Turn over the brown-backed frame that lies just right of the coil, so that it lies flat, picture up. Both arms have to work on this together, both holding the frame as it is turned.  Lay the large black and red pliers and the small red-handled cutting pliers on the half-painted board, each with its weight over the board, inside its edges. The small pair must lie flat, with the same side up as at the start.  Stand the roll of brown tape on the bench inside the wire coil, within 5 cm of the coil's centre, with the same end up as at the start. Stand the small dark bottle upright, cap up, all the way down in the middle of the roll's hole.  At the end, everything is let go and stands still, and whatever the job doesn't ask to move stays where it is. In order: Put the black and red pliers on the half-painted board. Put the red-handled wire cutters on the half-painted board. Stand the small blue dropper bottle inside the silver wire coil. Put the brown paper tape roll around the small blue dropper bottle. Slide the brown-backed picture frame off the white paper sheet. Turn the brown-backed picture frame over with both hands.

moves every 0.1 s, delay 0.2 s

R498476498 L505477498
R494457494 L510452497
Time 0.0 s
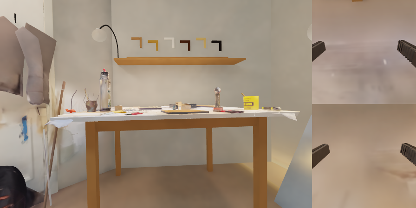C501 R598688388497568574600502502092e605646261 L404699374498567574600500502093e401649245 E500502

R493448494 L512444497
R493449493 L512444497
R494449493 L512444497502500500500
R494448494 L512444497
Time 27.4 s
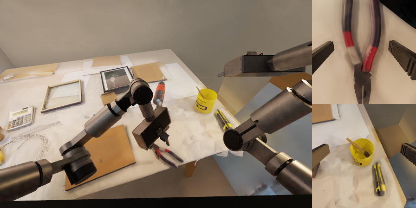C544 R568569363499565576600500501092e555586304 L503638321527594478439499421070e433596301 E500545

L500502500
L500502500
L500503500
hold
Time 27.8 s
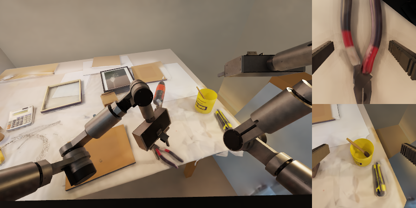C544 R568569363499565576600500501092e555586304 L503639321527594478439499421070e433596300 E500545

L500501500
L500502500
L500502500
hold
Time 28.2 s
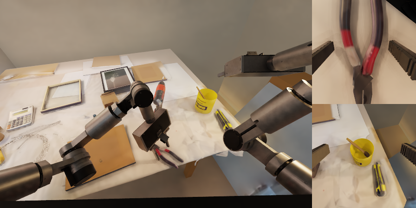C544 R568569363499565576600500501092e555586304 L503640321527594478439499421070e433597300 E500545

hold
hold
hold
L500499500500500500460
L500499500500500500460
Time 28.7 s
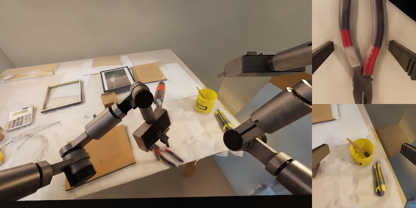C544 R568569363499565576600500501092e555586304 L503641321527594478439499421070e433597300 E500545

L500499500500500500460
L500499500500500500460
L500499500500500500460
L500499500500500500460
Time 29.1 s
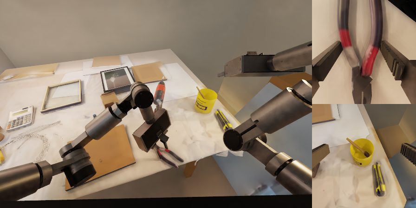C544 R568569363499565576600500501092e555586304 L503641321527594478439499421048e433597300 E500545

L500488500
L500477500
L488472496499493498490
L477470491498486497490
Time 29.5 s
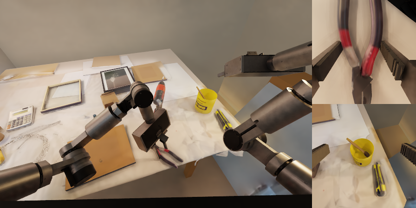C544 R568569363499565576600500501092e555586304 L503639321527594477439498421048e432598300 E500545

L472472489498484497490
L473471489498484497490
L484483494499491498490
L496495498
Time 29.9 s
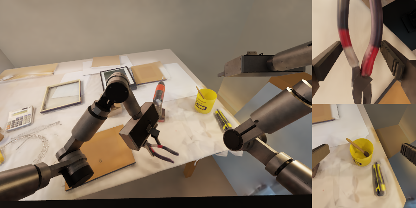C544 R568569363499565576600500501092e555586304 L494627318535592482456499410048e429601299 E500545

hold
hold
hold
hold
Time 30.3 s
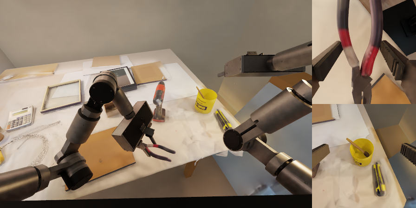C544 R568569363499565576600500501092e555586304 L492624316536592483460499408048e427603298 E500545

hold
B497504505
B495508510
B492512514
B490515516
B489515517
B489515517
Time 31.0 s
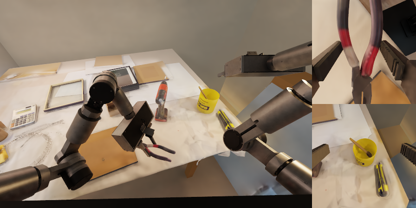C544 R567569363499565576600500501092e554586304 L491624316536592483461499408048e427603298 E500545

B489515517
B489515517
B489515517
B489515517
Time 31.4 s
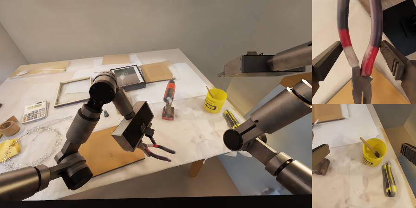C544 R570573365498565576600500502092e558590305 L494629317537592483461499408048e430607299 E500545

B489515517
B489515517
B489515517
B489515517
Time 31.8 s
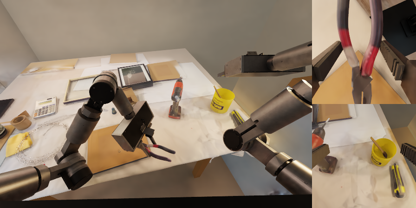C544 R571571364498565576600500503092e558587305 L494626316537592484462499408048e431604297 E500545

B489515517
B489515517
B489515518
B489515518
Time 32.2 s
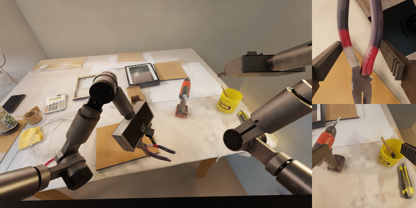C544 R571573362499565576600500501092e558589303 L495628315536592483461499408048e431606297 E500545

B490515517
B490515517
B490515517
B489515517
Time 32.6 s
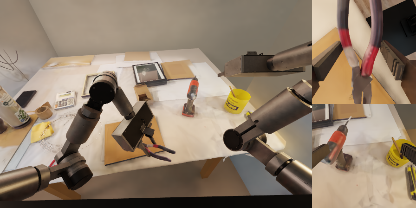C544 R571573364498565576600500502092e559590304 L495628316537592483461499408048e431607297 E500545

B489515517
B489515517
B489515517
B489515518
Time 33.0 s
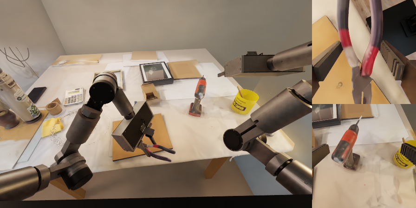C544 R571571363497565576600500504092e559587303 L495626314537592484463499407048e432604294 E500545

B489515518
B489515518
B489515517
B489515517
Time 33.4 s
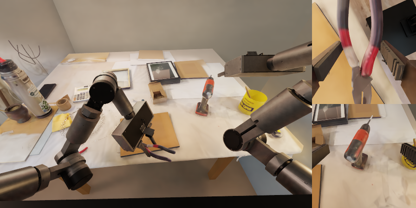C544 R570570363498565576600500502092e557587303 L493626315537592483462499408048e430604296 E500545

B489515517
B489515517
B492511512
B495507508
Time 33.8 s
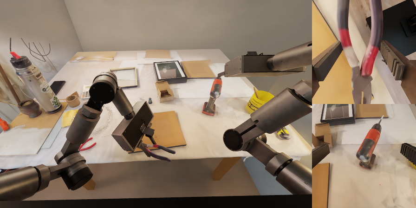C544 R572571363498565576600500502092e560588304 L496626316537592483461499408048e432605297 E500545

hold
hold
hold
hold
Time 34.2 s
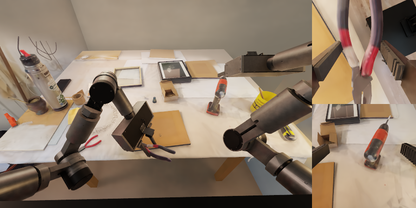C543 R570570364498565576600500503092e558587305 L494626316537592484462499408048e431604297 E500545

hold
L498500504500498500490e498499500
L491501516500493500490e494501501
L479502531500486500490e488502501
L467503544499480499490e483504501
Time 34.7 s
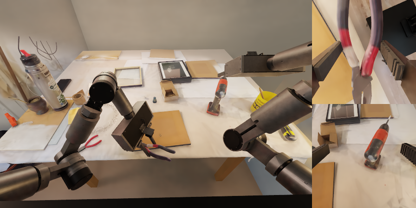C543 R570570364498565576600500503092e558587305 L494626317537591484464499407048e430604297 E500545

L453505554499474499490e478505501
L438507560500469500490e474506501
L422508562499465501490e470505500
L407509560499461501490e469504499
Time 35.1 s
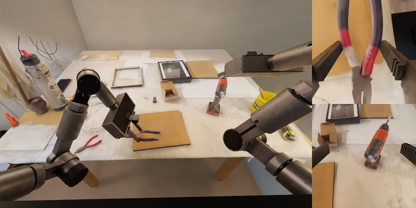C543 R570570364498565576600500503092e558587305 L477628337541591497496498400048e422606297 E500545

L393508553499459502490e467505498
L382508541499459502490e466503497
L376507528499458502490e467503495
L375505513499458502490e468502494
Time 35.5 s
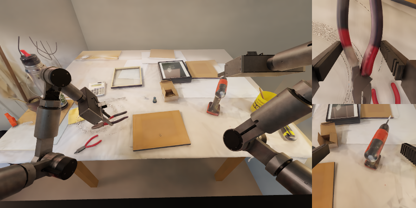C543 R570570364498565576600500503092e558587305 L436632359535592518551497414048e409608296 E500545

L379503499499461502490e470500494
L387502488499464502490e473499494
L400501479499467501490e476499494
L416500474499471501490e480499494
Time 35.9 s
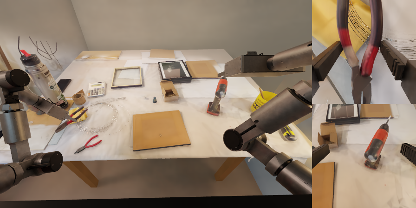C543 R570570364498565576600500503092e558587305 L384634362517593532591499458048e396609294 E500545

L433500474499476501490e484498495
L452500479500483501490e488498496
L473499487500490500490e493498498
L490499495500496500490e497498500
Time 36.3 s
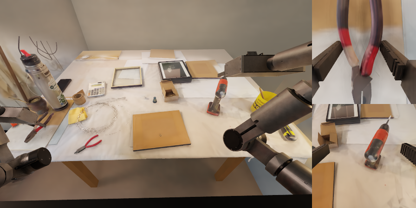C543 R570570364498565576600500503092e558587305 L352635351501594535600500496048e389609291 E500545

L498499499
L500499500
hold
hold
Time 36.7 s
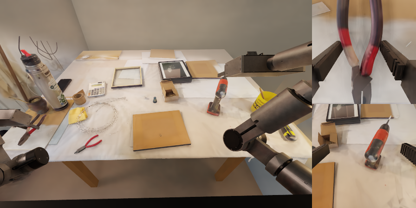C543 R570570364498565576600500503092e558587305 L347635348499594535600500502048e387609291 E500545

hold
L500500501
L500501502
L500502502
L500502502
L500502502
L500502503
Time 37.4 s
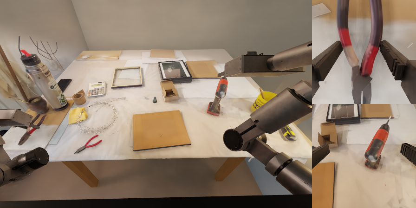C543 R570570364498565576600500503092e558587305 L347635349499594535600500503048e387609290 E500545

L499502503
L499502502
L500502502
L500502502
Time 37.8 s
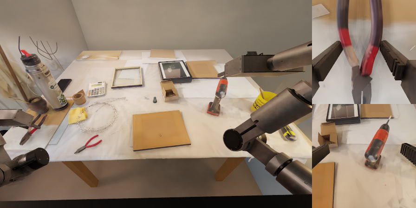C543 R570570364498565576600500503092e558587305 L347637350499594535600500503048e387610290 E500545

L500502501
L500502500
L500503500
L500503501
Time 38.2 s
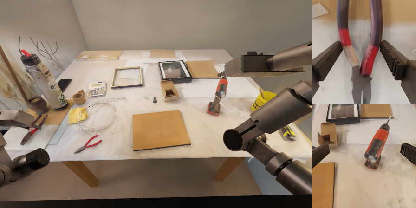C543 R570570364498565576600500503092e558587305 L346638350499594535600500503048e387610290 E500545

L500503501
hold
L500501500
L500502500
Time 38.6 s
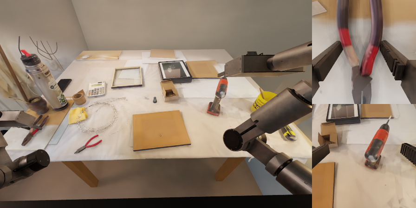C543 R570570364498565576600500503092e558587305 L346639351499594535600500503048e388611289 E500545

L500502500
L501502500
L500503500
L500502500
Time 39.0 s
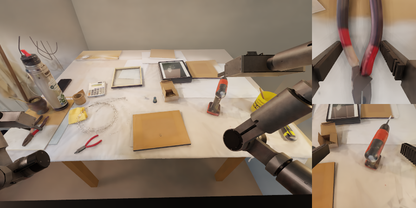C543 R570570364498565576600500503092e558587305 L346640351499594535600500503048e388611289 E500545

hold
L500500500
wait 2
L500499500500500500514
L500499500500500500512
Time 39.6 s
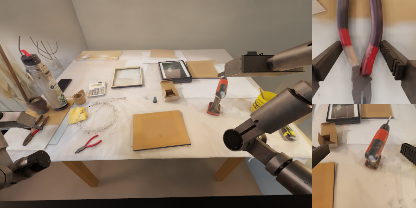C543 R570570364498565576600500503092e558587305 L346640351499593536600500503048e388611289 E500545

L500499500500500500510
hold
hold
hold
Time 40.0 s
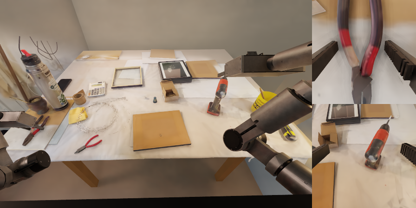C543 R570570364498565576600500503092e558587305 L346640351499593536600500503060e388611289 E500545

L500487500
L500474500
L510473496501507500500
L521478492502514500500
L524481490502515499500
L524481490502515499500
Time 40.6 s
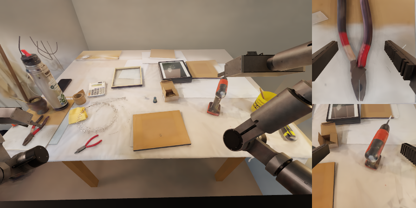C543 R570570364498565576600500503092e558587305 L350632350501593537600500496060e387608292 E500545

L524480490503516499500
L525480490503516499500
L514489494501509500500
L503496499
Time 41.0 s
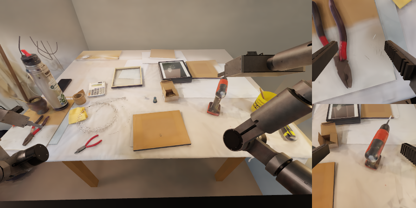C543 R570570364498565576600500503092e558587305 L360625345511592538596500472060e387607293 E500545

hold
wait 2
L502498501e499500499
L507495504502502503500e496503496
L515493508503505506500e492507491
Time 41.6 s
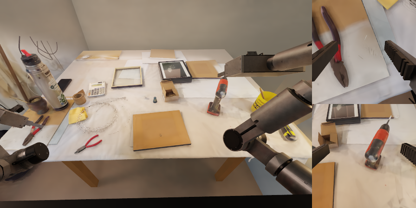C543 R570570364498565576600500503092e558587305 L362623345513592538594500467060e387607293 E500545

L527494508503508507500e488509487
L542498505502512506500e485511484
L555506497500515505500e484511482
L565514484498518503500e484511481
